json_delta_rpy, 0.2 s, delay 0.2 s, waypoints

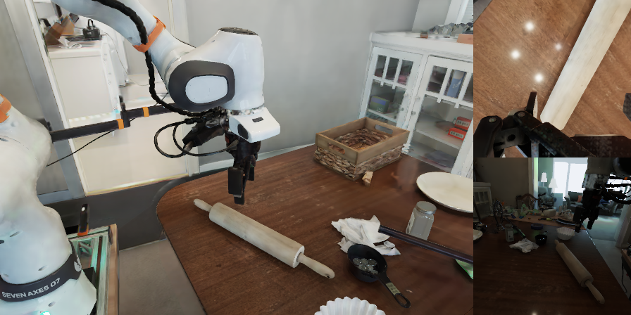R 417 36 182, 4 4 -100, 58 81 5, 89. Camera 223 -483 573, 28 83 -48, 95 -32 -1

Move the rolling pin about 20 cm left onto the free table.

{"arm": {"position": {"x": 26.4, "y": 13.9, "z": -55.4}, "rotation": {"roll": -1.3, "pitch": 1.7, "yaw": -14.5}}}
